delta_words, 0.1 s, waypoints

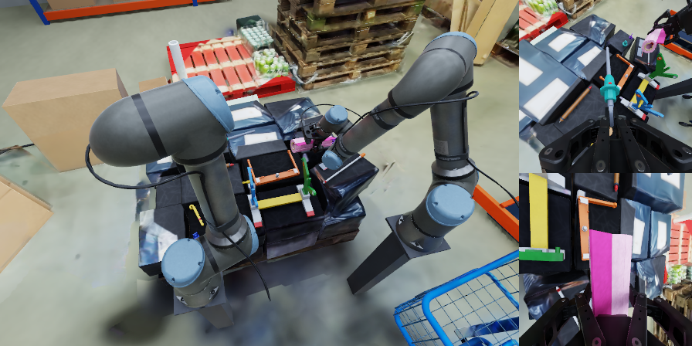R 245 926 894, -18 90 38, -24 -42 87, 69. L -224 808 770, 41 87 27, 76 -16 -63, 9. Camera 1146, -1 79 61, 100 1 0

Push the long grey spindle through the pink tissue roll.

R right 0 tipaway 0 close 1 L right 6 down 3 near 1 tipaway 3 cw 6 tipleft 2 close 9
